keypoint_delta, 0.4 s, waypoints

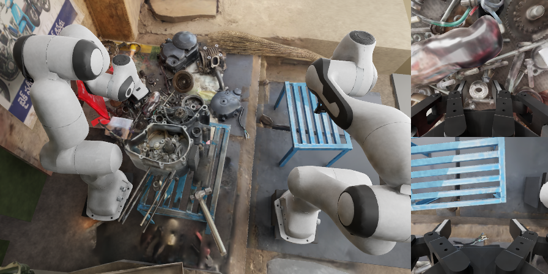R 439 901 571, -1 100 0, -10 0 -100, 85. L -310 1200 734, 0 100 0, -69 0 -73, 37. Camera 1219, 2 91 42, 100 -2 0

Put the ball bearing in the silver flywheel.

L500497499497500497503500503
